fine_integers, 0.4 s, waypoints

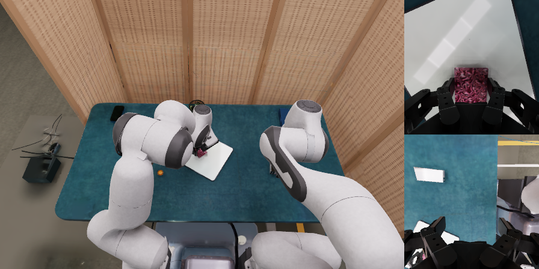R 316 -247 293, -7 1 -100, -100 -1 7, 85. L 518 62 32, -1 1 -100, -66 75 1, 52. Camera -148 37 1136, 57 2 -82, 7 -100 3
31576,-24693,29256,22015,-21808,-787,8494,51790,6188,3164,11098,-29328,-173,5243

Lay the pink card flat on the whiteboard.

31573,-24694,29254,22014,-21808,-788,8494,51400,5885,2535,11131,-29314,-43,1242
